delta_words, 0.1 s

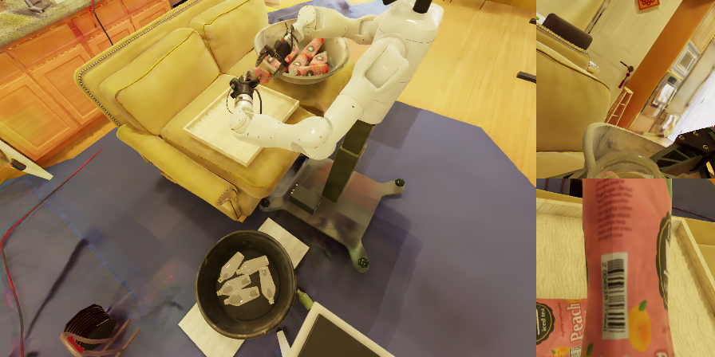R -31 717 1040, -68 52 -52, -70 -28 66, 84. L -108 661 943, 0 -6 100, 84 -55 -3, 29. Camera 1127, -2 85 52, 100 2 0

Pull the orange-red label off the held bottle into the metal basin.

R left 18 down 14 near 13 tipaway 0 open 1 L right 0 tipaway 0 close 10
